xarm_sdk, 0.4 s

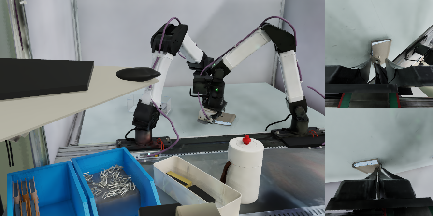R 183 -30 32, 31 -7 -95, 60 79 14, 0. L 222 -51 45, -7 -53 -85, -42 -75 51, 43. Camera -1033 393 534, 93 -14 -35, -15 -99 0
right.set_servo_cartesian([182.9, -30.1, 31.8, 171.9, 16.6, 140.4])
right.set_gripper_position(0)
left.set_servo_cartesian([222.0, -50.7, 44.7, 149.1, -9.6, -23.3])
left.set_gripper_position(437)

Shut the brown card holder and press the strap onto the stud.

right.set_servo_cartesian([177.8, -31.6, 19.7, 173.8, 15.1, 140.9])
left.set_servo_cartesian([221.2, -49.8, 36.8, 149.6, -9.6, -22.9])
left.set_gripper_position(428)
